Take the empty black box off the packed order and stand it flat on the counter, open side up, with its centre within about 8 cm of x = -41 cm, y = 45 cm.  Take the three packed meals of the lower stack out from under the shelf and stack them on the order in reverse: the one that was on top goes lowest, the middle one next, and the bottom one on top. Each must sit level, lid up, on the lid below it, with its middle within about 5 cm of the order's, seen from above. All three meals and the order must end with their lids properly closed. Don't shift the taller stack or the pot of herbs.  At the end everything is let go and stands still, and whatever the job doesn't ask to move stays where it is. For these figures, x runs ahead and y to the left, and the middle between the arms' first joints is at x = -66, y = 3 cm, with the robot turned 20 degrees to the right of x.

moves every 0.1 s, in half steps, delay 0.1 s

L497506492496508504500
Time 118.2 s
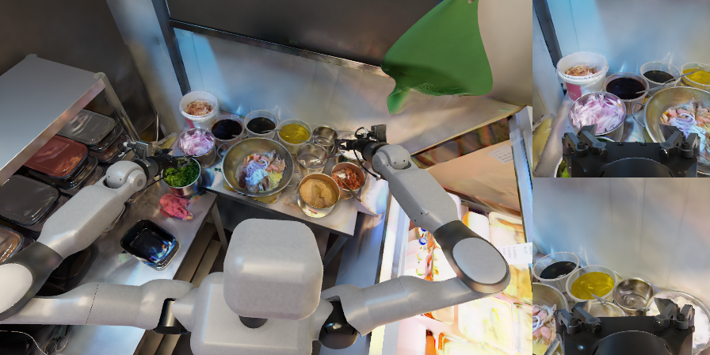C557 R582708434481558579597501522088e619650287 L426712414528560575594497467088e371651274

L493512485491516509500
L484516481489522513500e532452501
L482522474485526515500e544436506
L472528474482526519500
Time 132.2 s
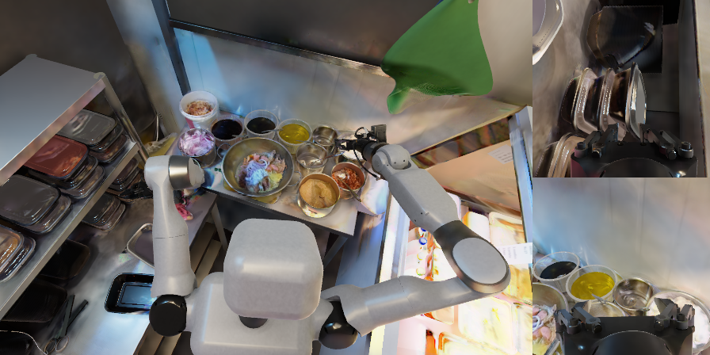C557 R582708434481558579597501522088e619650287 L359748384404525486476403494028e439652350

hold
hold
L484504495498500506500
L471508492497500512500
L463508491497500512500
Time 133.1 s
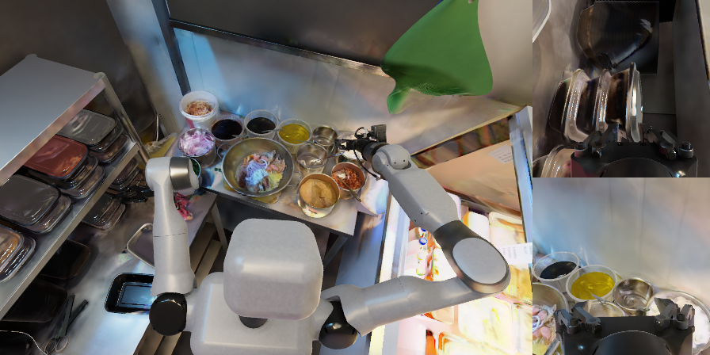C557 R582708434481558579597501522088e619650287 L351750382403518485483402496028e436657353

L490500501
L496500502500500500472
L498498502500500500472
L498498502500500500482
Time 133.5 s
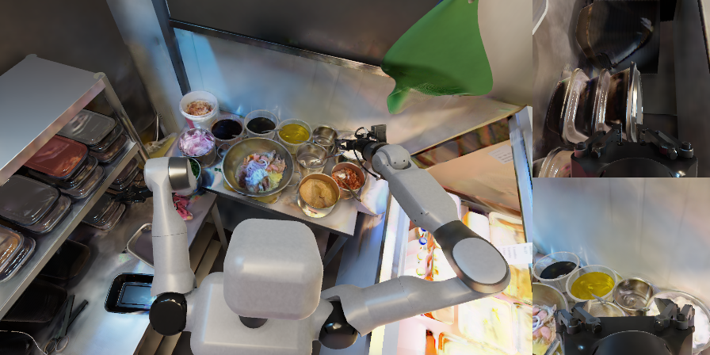C557 R582708434481558579597501522088e619650287 L349750382403517485483402496008e436657353

L500500502500500500492
L500500502500500500492
L500500502500500500492
L502492500500500502492
L506482500500500504492
L510466503499500510492
L512454503499502514492
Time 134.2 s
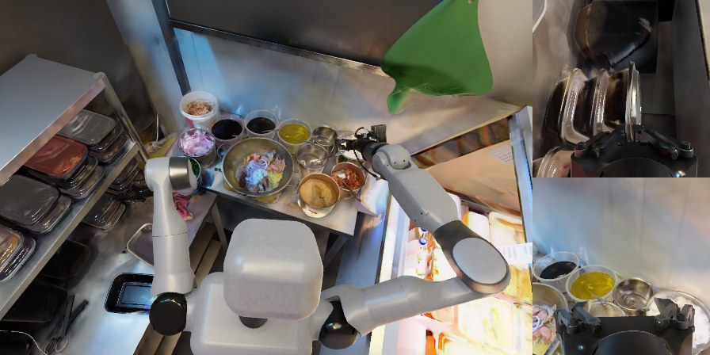C557 R582708434481558579597501522088e619650287 L350748382402515485485401496008e437657353

L516438503497502518492
L518424503496500520493
L512444505499500514493
L504476502500500506493e520496500
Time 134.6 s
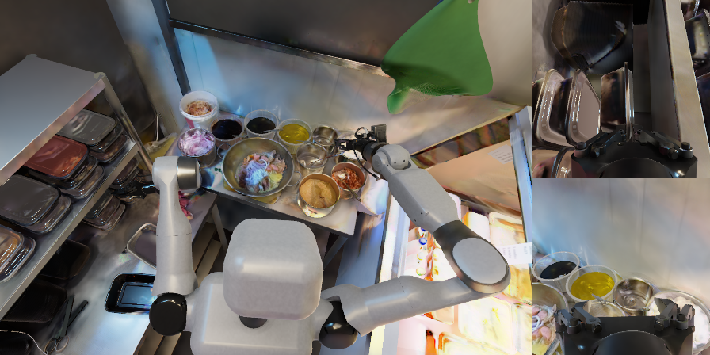C557 R582708434481558579597501522088e619650287 L353737383401505485495400498007e442655353

L500490498e514502501
L500490500
L498492500
L498494500
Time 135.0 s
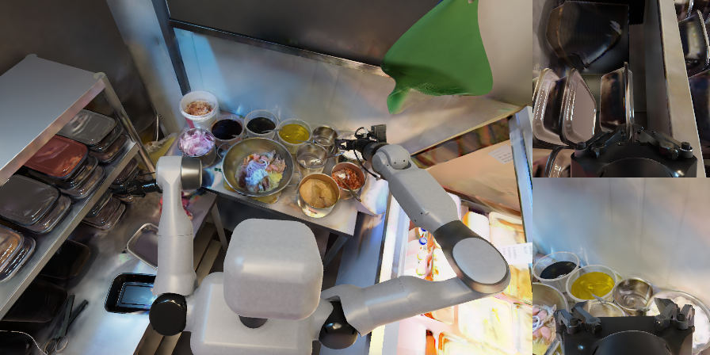C557 R582708434481558579597501522088e619650287 L353737382401505485495400498007e444655352

L500494500
L500494500
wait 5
L517496489500502498494
L534494475500504494494
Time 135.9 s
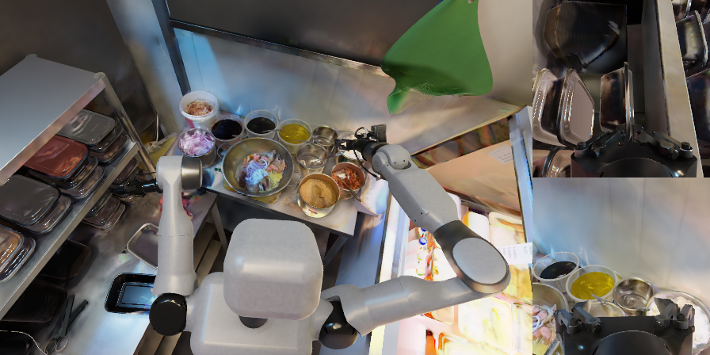C557 R582708434481558579597501522088e619650287 L355735381401505486495400499007e445651350

L551494464503506488494
L558496457503506484494
L558494457501506486494
L558494457501506486494
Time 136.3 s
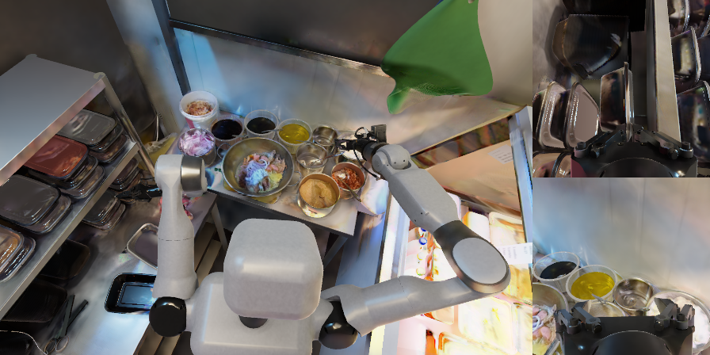C557 R582708434481558579597501522088e619650287 L366733373401513490487401498007e447642343

L560496455501506486494e490446453
L562496455501506484494e482448452
L540502471501502488494
L540502471501504490494
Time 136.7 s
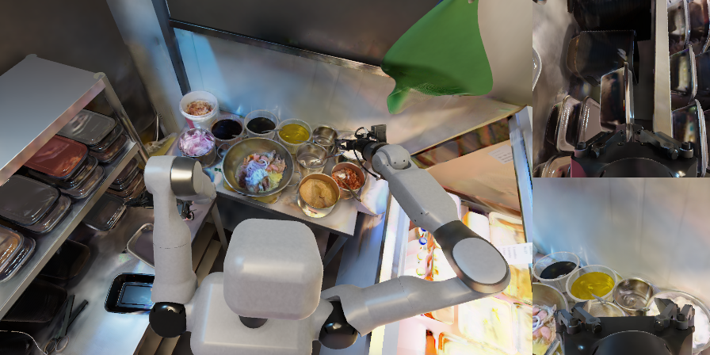C557 R582708434481558579597501522088e619650287 L375732365402521493479402498007e447633335

L551504462501504488494
L564504455501506484494e490460453
L540502473501504488494e480474470
L540506471501504488494
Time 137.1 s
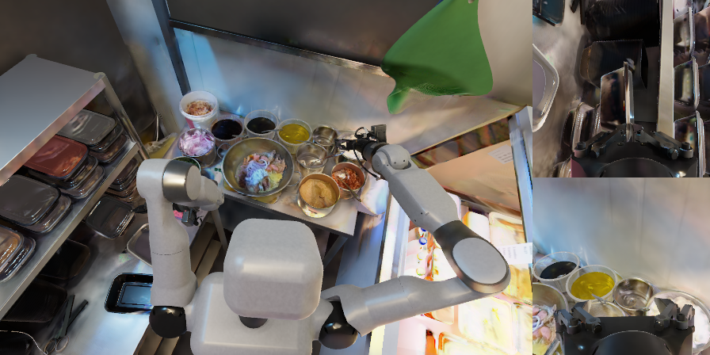C557 R582708434481558579597501522088e619650287 L384732358404529496471404498007e447627328

L553510462501504486494
L564512455501506484494
L540508473501506490494
L538510473501506490494e488488481
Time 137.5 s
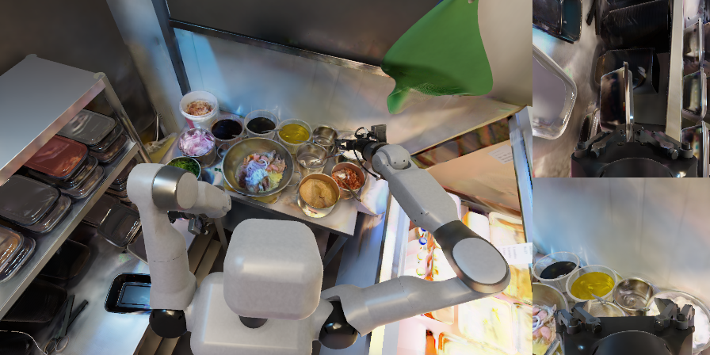C557 R582708434481558579597501522088e619650287 L393733352407536499464407498007e446623323

L551516464501504488494e486488479
L560516457499504486494
L555518462499506488494
L551522466501506488494
